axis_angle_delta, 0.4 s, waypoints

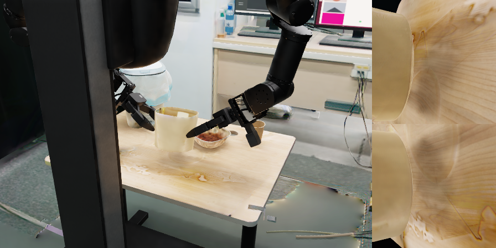R 245 -82 113, -18 81 -56, -97 -5 25, 83. L 238 37 113, -9 -82 -56, 96 7 -26, 85. Camera -789 -568 680, 82 40 -42, 44 -90 0

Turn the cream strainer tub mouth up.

right position: -0.5 0.8 0.1; rotation: 0.09 -0.97 -0.23 6.5; gripper: 8.0
left position: 0.2 -0.9 0.1; rotation: -0.01 -0.93 -0.36 7.2; gripper: 8.0
